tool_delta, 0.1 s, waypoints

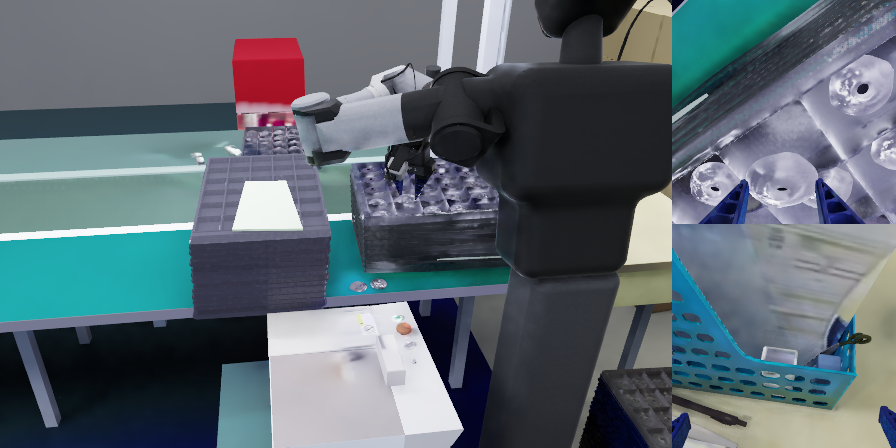R 709 578 1486, -28 58 76, 93 -4 38, 103. L 179 605 1256, 1 100 9, -87 -4 49, 39. Camera 813, 0 48 88, 100 0 0

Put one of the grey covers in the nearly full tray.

L499499505500500499485
